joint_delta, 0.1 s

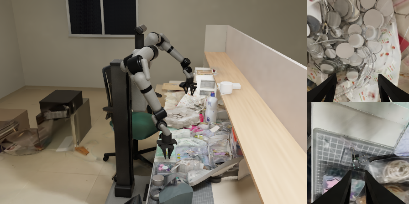R joints -30 92 -79 -105 -30 7 -26, 241 -444 53, 6 -14 -99, 96 29 2, 17. L joints -53 80 -75 -93 -31 -26 -45, 370 395 149, 1 1 -100, -77 64 0, 57. Torso joints 685. Base. Camera 304 -1765 856, -10 93 -34, 99 10 0

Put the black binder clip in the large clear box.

R505493504512496494495501 L500500500500500500500501 B500500500
